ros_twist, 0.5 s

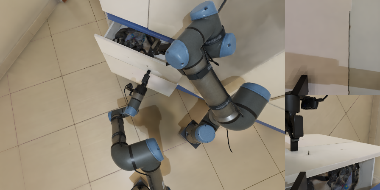R 482 -337 612, 63 30 -72, 65 32 69, 88. L 549 -343 322, 35 -94 0, -1 0 100, 88. Camera 293 -14 1269, 18 -19 -97, -71 -70 0

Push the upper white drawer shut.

right_twist: {linear: {x: 0.000, y: 0.000, z: 0.000}, angular: {x: 0.00, y: 0.00, z: 0.00}}
right_gripper: {position: 0.088}
left_twist: {linear: {x: 0.020, y: -0.052, z: 0.000}, angular: {x: 0.00, y: 0.00, z: 0.00}}
left_gripper: {position: 0.087}
